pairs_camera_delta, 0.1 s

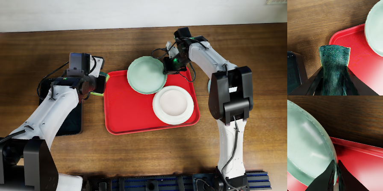R 101 -109 858, -39 28 88, 90 -8 42, 6. L -181 -58 749, 10 -15 98, 98 16 -8, 33. Camera 790, -1 -36 -93

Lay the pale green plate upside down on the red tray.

R: position x=-1 y=-2 z=-6 rotation rx=+0.0 ry=+0.2 rz=+0.3 grip=-6 | L: position x=-28 y=+11 z=-4 rotation rx=+0.1 ry=+0.1 rz=+0.2 grip=-11
